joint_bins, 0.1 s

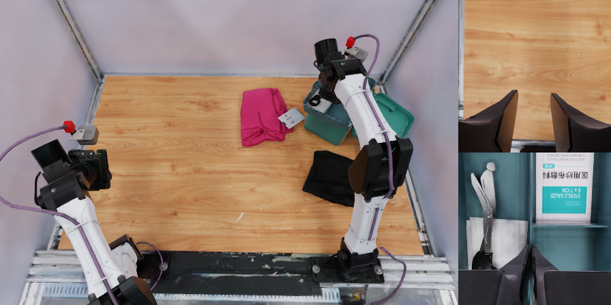R joints 11 114 115 -61 32 36, 468 -291 212, 50 -45 -74, -58 -81 10, 2. L joints 35 47 54 -56 22 24, 202 380 207, 71 3 -70, 3 -100 -1, 37. Camera -170 18 979, 50 2 -87, 2 -100 -1

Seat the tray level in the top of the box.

124 134 138 125 127 126 0 128 128 128 128 128 128 110
